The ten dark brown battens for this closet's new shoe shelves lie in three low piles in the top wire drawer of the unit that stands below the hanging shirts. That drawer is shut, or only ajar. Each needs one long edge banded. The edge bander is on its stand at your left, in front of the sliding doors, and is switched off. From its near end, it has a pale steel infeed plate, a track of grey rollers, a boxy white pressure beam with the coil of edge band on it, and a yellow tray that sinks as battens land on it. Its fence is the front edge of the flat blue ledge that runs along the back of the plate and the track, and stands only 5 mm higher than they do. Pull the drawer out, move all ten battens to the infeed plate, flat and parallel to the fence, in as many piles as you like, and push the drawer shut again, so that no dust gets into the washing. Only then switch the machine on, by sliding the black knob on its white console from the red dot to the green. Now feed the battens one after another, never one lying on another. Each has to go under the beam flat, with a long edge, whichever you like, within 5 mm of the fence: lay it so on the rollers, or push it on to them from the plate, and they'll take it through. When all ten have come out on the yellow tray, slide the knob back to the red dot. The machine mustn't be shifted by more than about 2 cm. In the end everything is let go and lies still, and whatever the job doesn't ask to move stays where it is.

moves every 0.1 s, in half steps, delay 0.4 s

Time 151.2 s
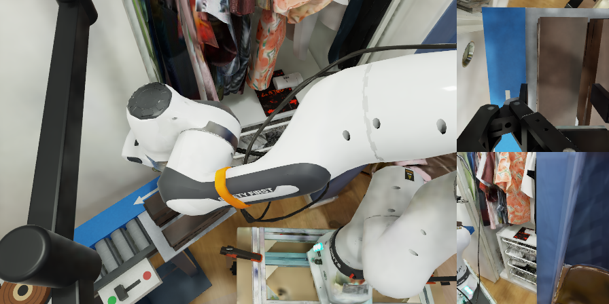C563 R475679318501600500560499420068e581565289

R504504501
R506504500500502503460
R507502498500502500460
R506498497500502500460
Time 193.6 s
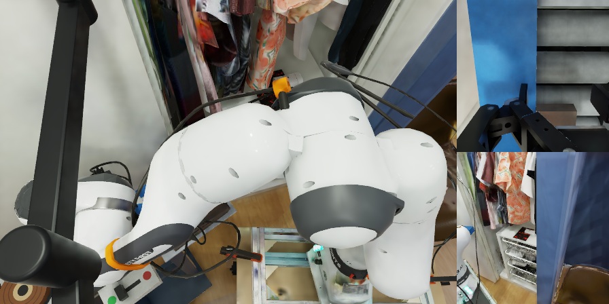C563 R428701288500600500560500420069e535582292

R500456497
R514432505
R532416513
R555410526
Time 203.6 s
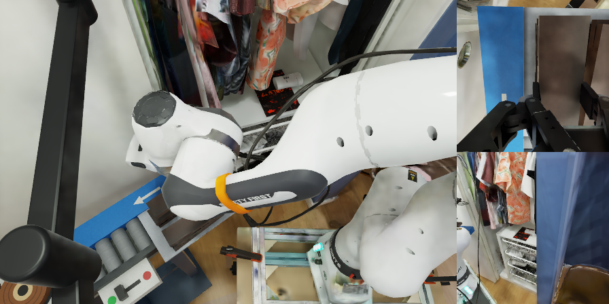C563 R475681318500600501561500421045e580565288

R411506446499506499490
R413506447500508497490
R414506448500506497490
R414504448501506496490
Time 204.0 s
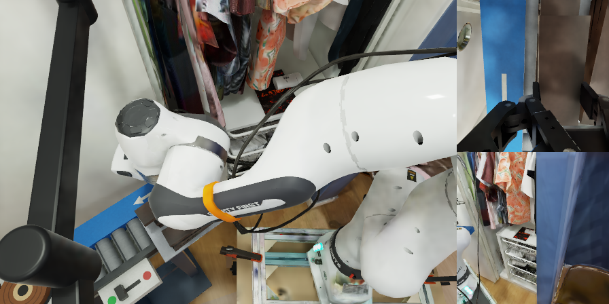C563 R468681312499600500563501423045e575565288

R413504450501506496490
R415504454503506497490
R413504455506506497490
R413506455506506497490
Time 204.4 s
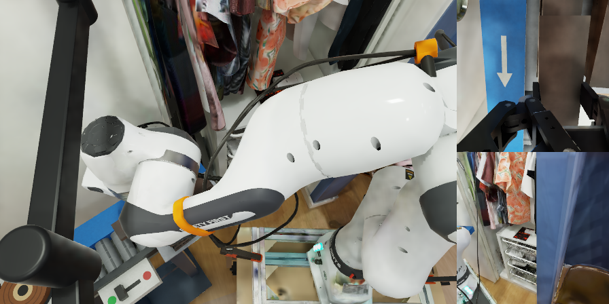C563 R454681302498600499563500422045e564568290

R413504455506506497490
R418516460506506497490
R421528465506506497490
R441552478506504497490
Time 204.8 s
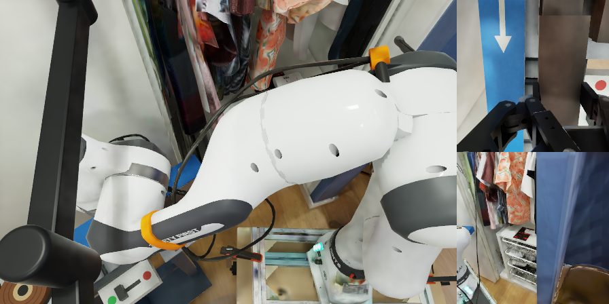C563 R442681293499600498562499422045e554571291

R458570489506504497490
R476558500507504498490
R482554505507504501490
R483546506507504504490
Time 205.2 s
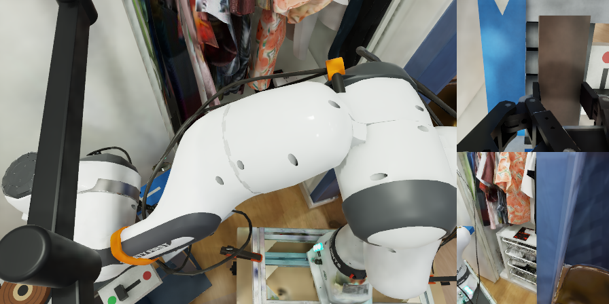C563 R431684286499600497562498421045e545575291

R485542505507504504490
R487534505507504504490
R489532506507504504490
R489528506507504504490
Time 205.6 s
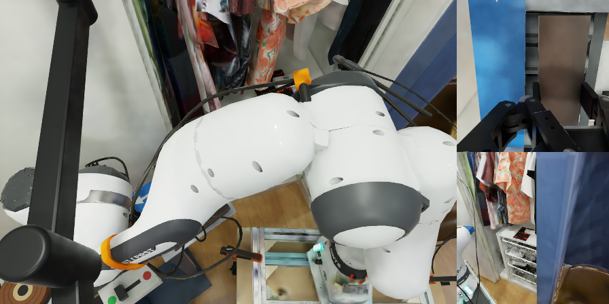C563 R430693286502600497562497421045e539579292

R489526506506504505490
R490524507506504505490
R490518507506504505490
R491516513507504504490
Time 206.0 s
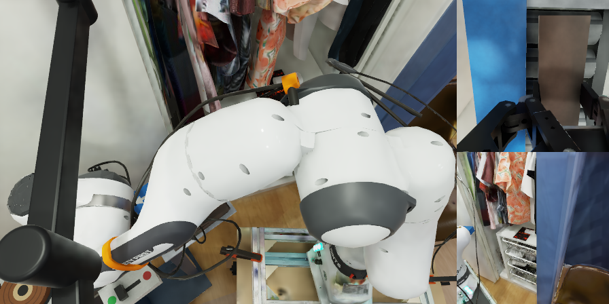C563 R429698286502600497562497421045e537581292

R488514516507504504490
R488512519507504504490
R487510518507504504490
R486508515507504504490
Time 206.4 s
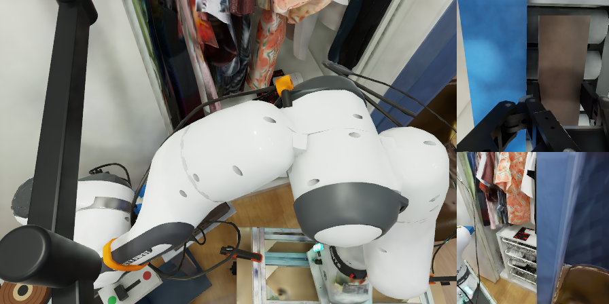C563 R429700285502600497561496421045e535582293

R488506513506502505490
R488504513506502505490
R488504513506502505490
R489504512507502504490
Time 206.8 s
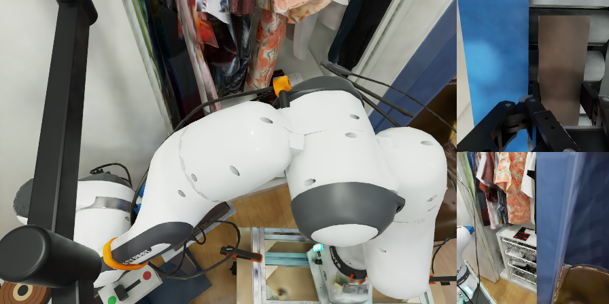C563 R429701286502600497561496421045e535582293

R492504509506504503490
R496504504
hold
hold
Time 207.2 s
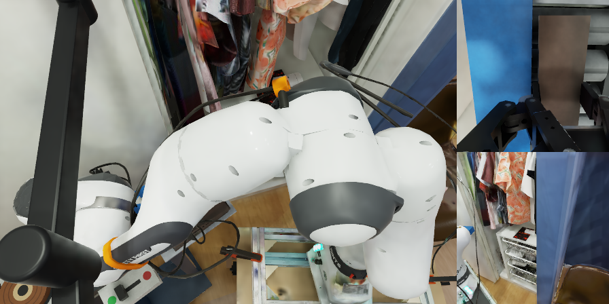C563 R428701287501600498561498421045e535582293

hold
hold
hold
hold
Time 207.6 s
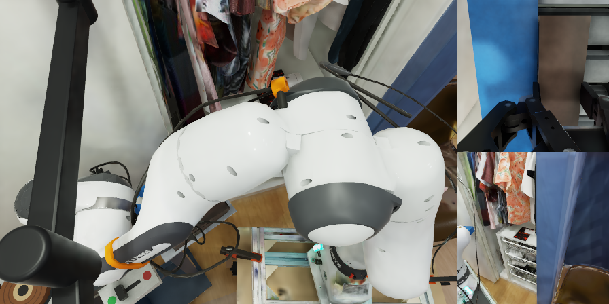C563 R427702288500600500560500420045e534583293

hold
R500498500500500500523
R500498500500500500523
R500498500500498500523
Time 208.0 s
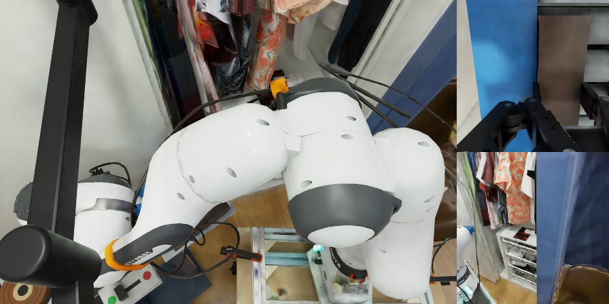C563 R427702288500600500560500420045e534583293

R501500501500498500516
R503500500500498500507
hold
hold
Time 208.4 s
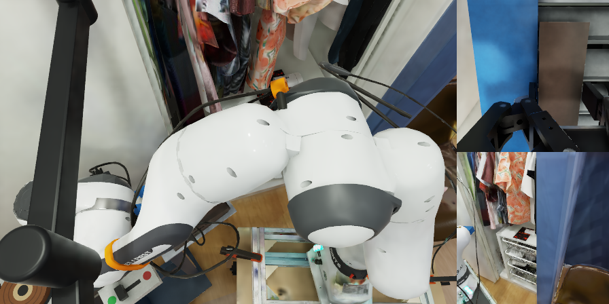C563 R427702288500600500560500420061e534583293

hold
hold
hold
hold
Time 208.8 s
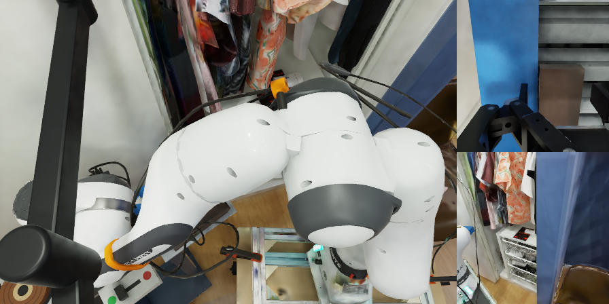C563 R427702288500600500560500420068e534583293

hold
hold
hold
R504478498
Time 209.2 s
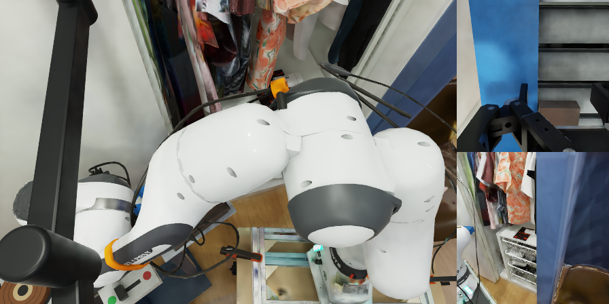C563 R427702288500600500560500420068e534583293

R507456495
R524434506
R545418517
R569420528
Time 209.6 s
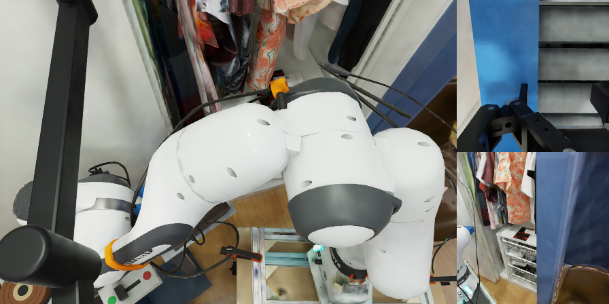C563 R427701288500600500560500420068e535582292

R586428536
R603450533496502496500
R614468526496502496500
R617480521496502496500
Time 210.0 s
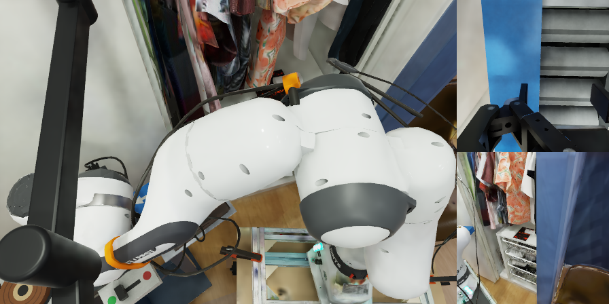C563 R427694289498600502561502421068e539580292

R618490516
R615496514
R612500514
R611500515
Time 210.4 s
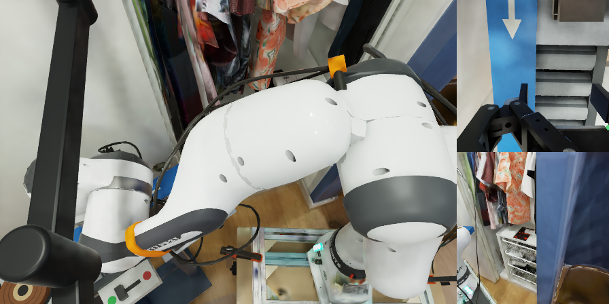C563 R441687295500600502561502421068e551573291

R610500517
R607500517
R605500515496500504500
R597498513
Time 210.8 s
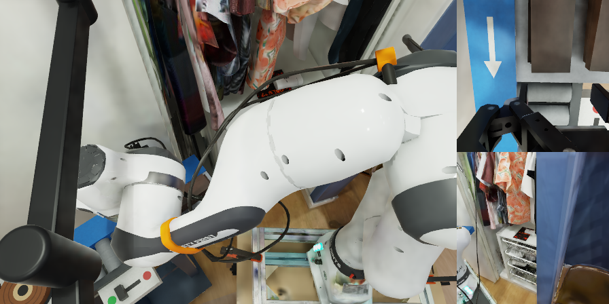C563 R454687298501600502561501421068e561569290

R585498511
R571496508
R554496506
R541496505
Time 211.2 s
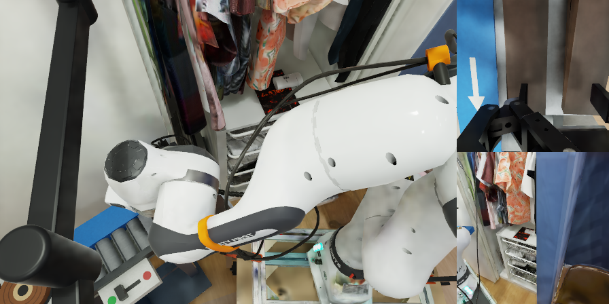C563 R471689301502600501562500421068e573566287

R534496504
R528498504
R526498505
R523498505
